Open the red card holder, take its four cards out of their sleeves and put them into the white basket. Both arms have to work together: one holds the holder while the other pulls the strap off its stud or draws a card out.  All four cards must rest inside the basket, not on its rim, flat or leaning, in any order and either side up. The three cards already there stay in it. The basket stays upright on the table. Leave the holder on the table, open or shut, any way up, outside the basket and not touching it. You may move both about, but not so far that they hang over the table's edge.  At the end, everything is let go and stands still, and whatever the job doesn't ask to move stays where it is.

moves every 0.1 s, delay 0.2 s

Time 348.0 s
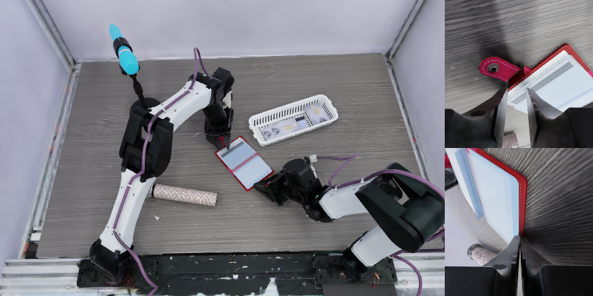C561 R521741352453567558542574448000 L497740384523597497597477491024

L501494501
L501492500
L502490500
L502490499
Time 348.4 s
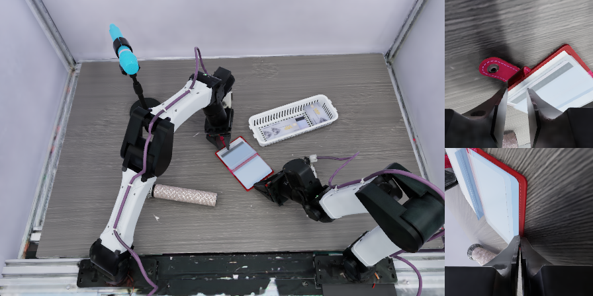C561 R521741352453567558542574448000 L498740384522597496597477491024

L503491500
L503492500
L502492500
L502492501
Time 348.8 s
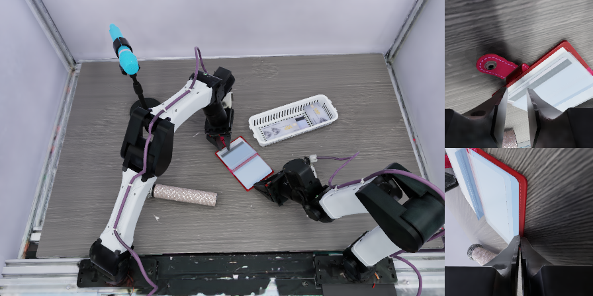C561 R521741352453567558542574448000 L498739383523597495597477491024

L501492502
L501493502
L501493502
L501496501
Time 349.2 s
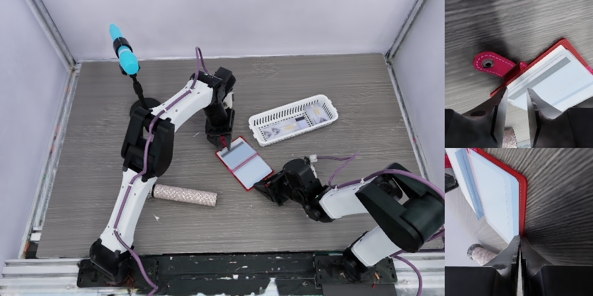C561 R521741352453567558542574448000 L498739383523597494597477491024

L500497501
L500497501
L500497501
L500498501
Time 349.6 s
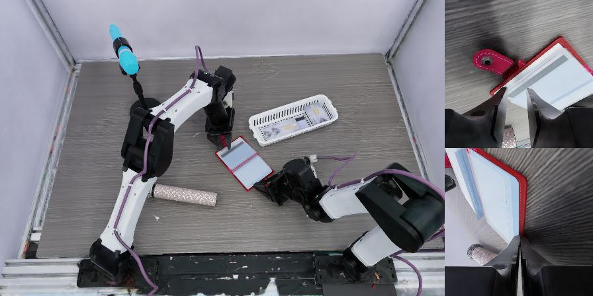C561 R521741352453567558542574448000 L498738383523597494597477491024

hold
L500499501501500500511
L500499501501500500511
L500501501501500500509
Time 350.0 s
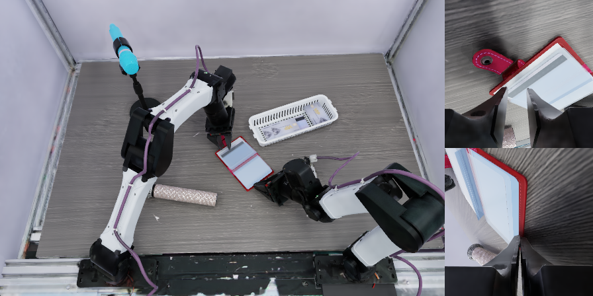C561 R521741352453567558542574448000 L498738383523597495597477491025

L500502501
L500504501
L500505500
L500506500
L499507499
L499507499
L499507498
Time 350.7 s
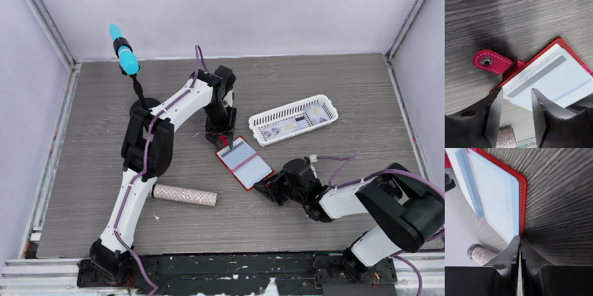C561 R521741352453567558542574448000 L498738383523597495597477491034

L499506498
L499506498
L498506498
L498505498
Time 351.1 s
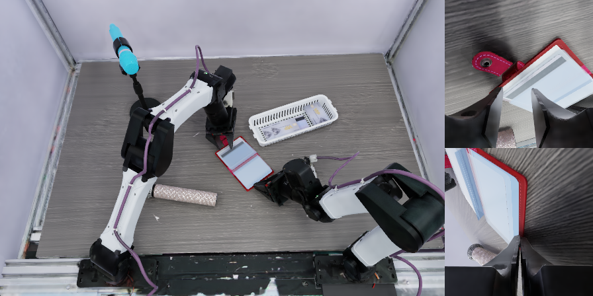C561 R521741352453567558542574448000 L499738383523597495597477491034

L499502500
hold
hold
L500500500501500500494
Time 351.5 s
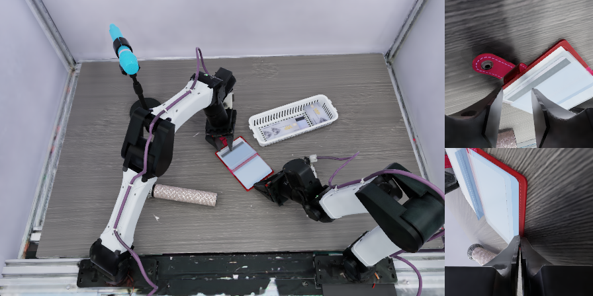C561 R521741352453567558542574448000 L498740383523597494597477491034

L500501500501500500494
L501501499500500500489
L503501498500500500493
L504501497500500500495
L504501495
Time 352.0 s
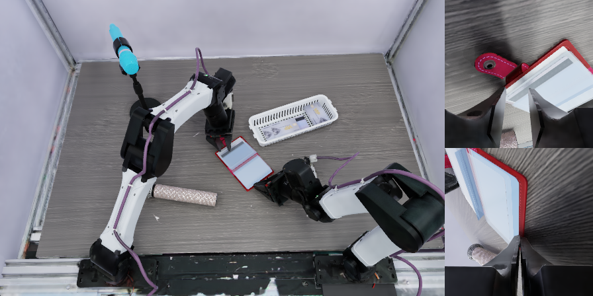C561 R521741352453567558542574448000 L498740383522597495597478491026

L504501494
L505500493
L505501493
L505501494
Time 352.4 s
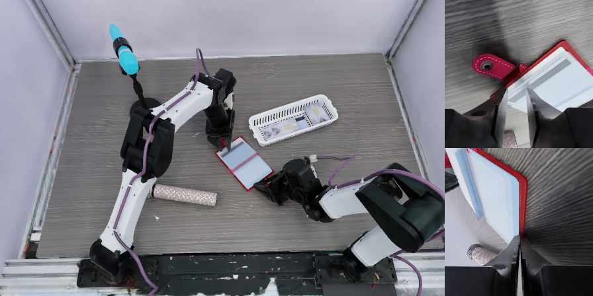C561 R521741352453567558542574448000 L498740383522597496597477490023

L504501494
L504501494
L504500494
L503501494
L503501495
L502501496
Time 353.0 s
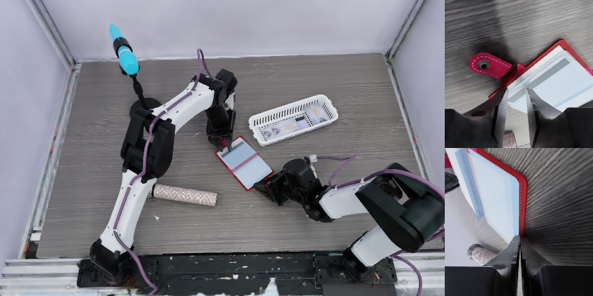C561 R521741352453567558542574448000 L499740382522598496597478489023

L502500496
L502500497
L502500497
L502500498
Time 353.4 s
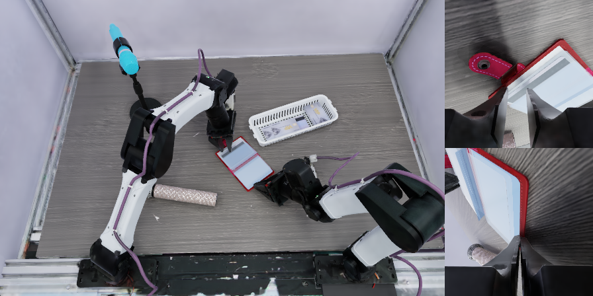C561 R521741352453567558542574448000 L499740382522598497597478490023

L502500498
L502500498
L502500498
L502500498
L502500498
L502500498
L502500498
L502500498
L503500496
R500501500 L504500495
R500502500 L505500494
R500502500 L506500493
R500502500 L506500493
R500502500 L506500493
R501502500 L506500493
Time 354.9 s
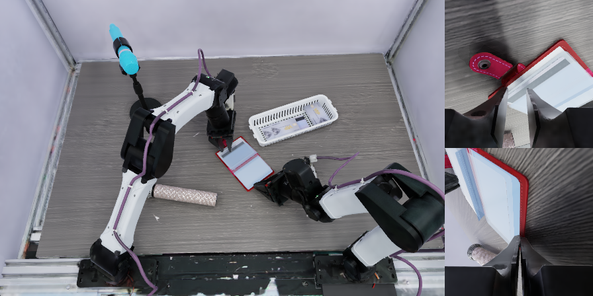C561 R521741352453567558542574447000 L499740382521598497597478491023

R501502500 L506500493
R500502500 L506500493
R500502500 L506500493
L506500493
R500502500 L506500493
R500502500 L506500493
R500502500 L506500493
R500502500 L506500493
R500502500 L506500493
R500502500 L506500493
R501502500 L506499492
R501502500 L506497492
L506495492
R500502500 L506493492
R500502500 L507492492
R500502500 L507490491
R500502500 L507488491
R500502500 L507486491
R501502500 L508484490
R501502500 L508482490
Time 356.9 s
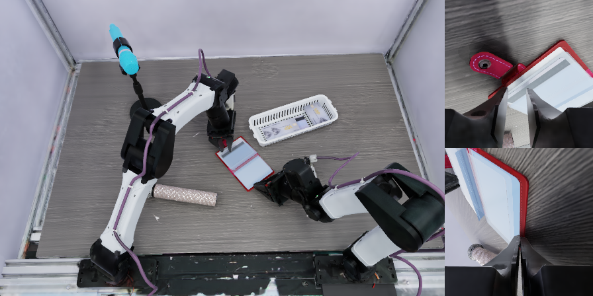C561 R521741352453567558542574447000 L499740382521598497597479491023

R501502500 L508482490
R500502500 L508483490498501498500
R500502500 L508483490498501497500
R500502500 L508483490498501497500
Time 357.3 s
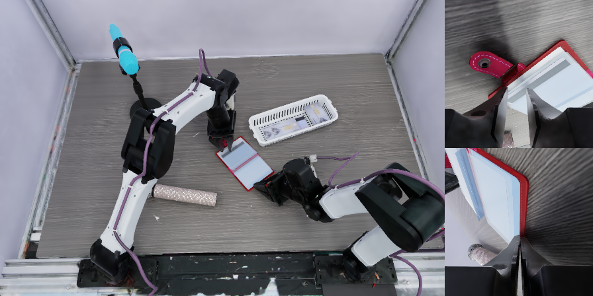C561 R521741352453567558542574447000 L499740382520598498598480491023

R501502500 L508484490498501497500
R501502500 L507485491498502497500
R501502500 L506488491498502497500
R500502500 L505491492498502497500
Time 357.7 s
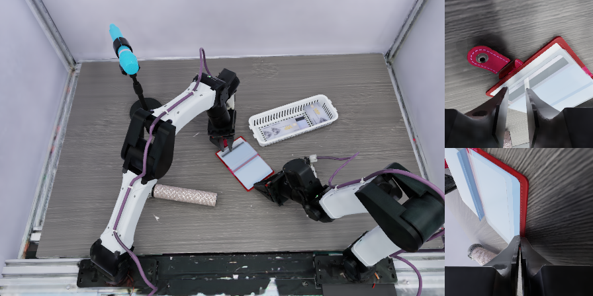C561 R521741352453567558542574447000 L500738382520598498598480492022

R500502500 L504497494498502498500
R500502500 L502503497
R501502500 L499508500
R501502500 L498508501
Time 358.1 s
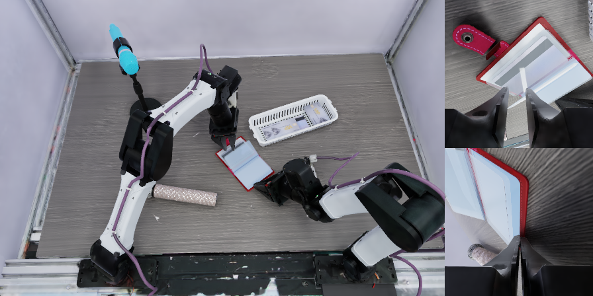C561 R521741352453567558542574447000 L502733380523597497597477491022

R501502500 L498509501
R500502500 L498509501
R500502500 L498509501
R500502500 L498509501
R501502500 L498509501
R501502500 L498510501
R501502500 L496509504
R500502500 L495509506
R500502500 L492510508499501498500
R500502500 L489512512500501496500
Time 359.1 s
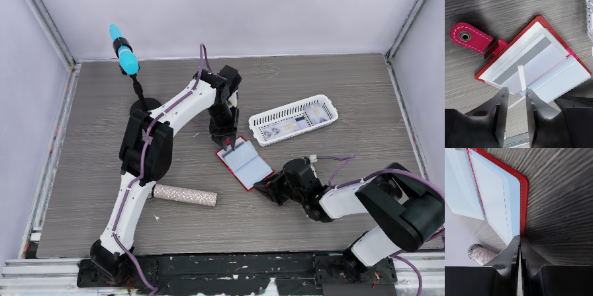C561 R521741352453567558542574447000 L502733379524597496597476491022

R501502500 L486515515499502490493
R501502500 L483515517499502484493
R501502500 L480515519500503480490
R500502500 L477512519501504479494
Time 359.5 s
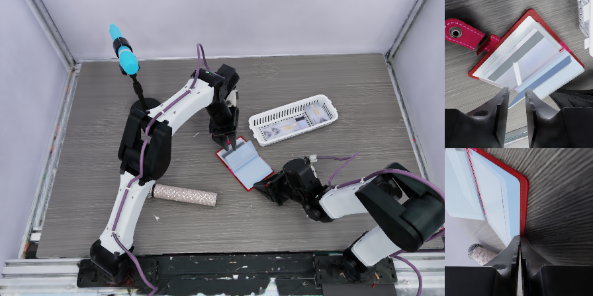C561 R521741352453567558542574447000 L503732379532595492594468492018

R501502500 L478508520503505479494
R501502500 L479506523505505478500
R501502500 L480506525506504477500
R501502499 L479508526507503477500
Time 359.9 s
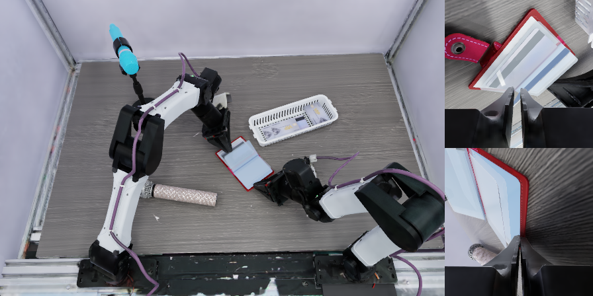C561 R521741352453567558541574447000 L501734378552584483584446495008

R501503499 L479512526507502477492
R502503499 L478516528507500478492
R502503499 L478521527508499485500
R502503498 L480525524508499492500
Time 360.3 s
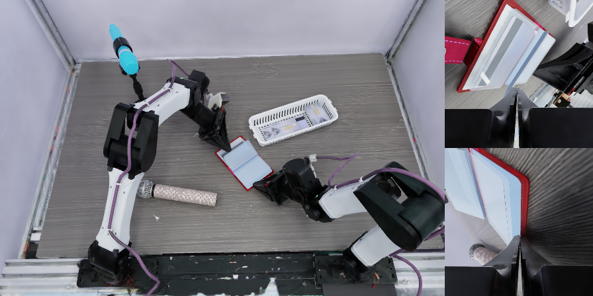C561 R521741352453566558541575448000 L502731377571567477568427495001

R502503498 L480526522509498498500
R502503498 L480524522510498501500
R503503498 L479525523510497503500
R502503498 L478525522509497504500
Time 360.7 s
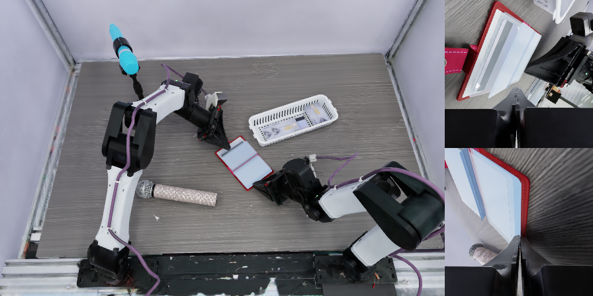C561 R521741353453566558541575448000 L502731378579556476557418496000

R502503498 L478526522509497505500
R502503498 L479524520508497505500
R502502498 L483520516506497506500
R502503498 L490513509505499505500
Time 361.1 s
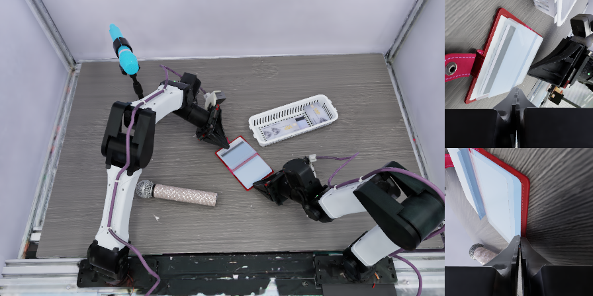C561 R521741353453566558541575448000 L500732381580556478556417494000

R502502498 L497506504503500504500
R503502499 L500502501
R503502499
R502502498 L502499499
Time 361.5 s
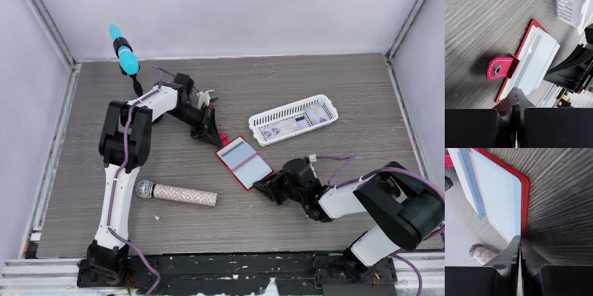C561 R521741353453566558541575448000 L496737384578560483559420491000

R502502498 L501498499
R502502498 L502498499
R502502499 L502498499
R502502498 L502498499
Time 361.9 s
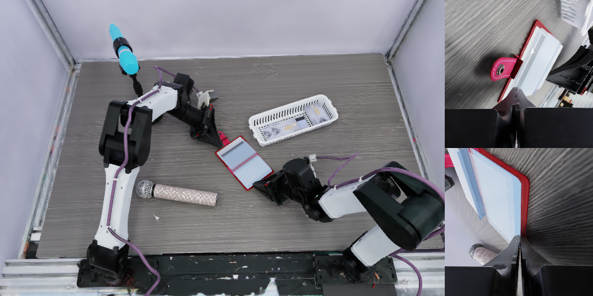C561 R521741352453566558541575448000 L495737384577561483560421491000

R502502498 L502498499
R502502499 L502498500
L502498500
L502498500
L503500499
L503502498
L504504497
L503506496
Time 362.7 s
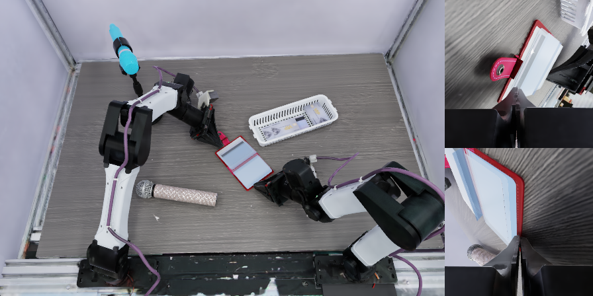C561 R521742352453567558542574447000 L495737384577561483560421491000

L502507496
L501508496
L500507497
L500507497
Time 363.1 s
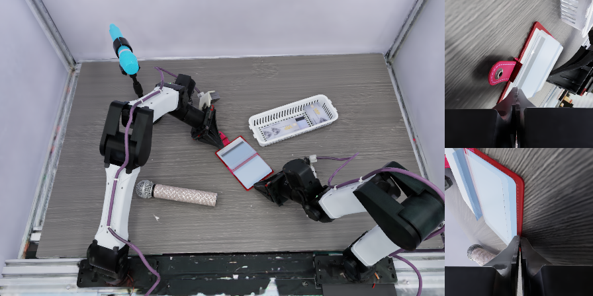C561 R521742352453567558542574447000 L496738384577561483560421490000

L500507496
L500506496
L500506495
L500505495
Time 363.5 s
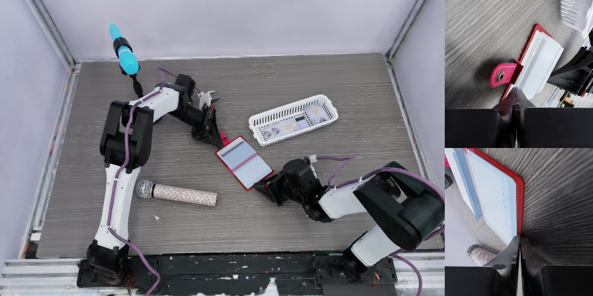C561 R521742352453567558542574448000 L496738384578561484560421490000

L500505496
L500502498
hold
hold
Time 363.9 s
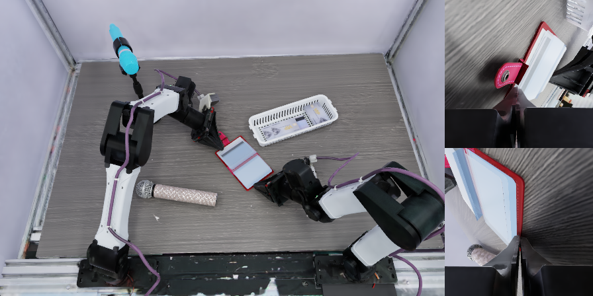C561 R521742352453567558542574448000 L496740383577561483560421491000

hold
L501499498
L502500497
L504499495
L504499494
L505499493
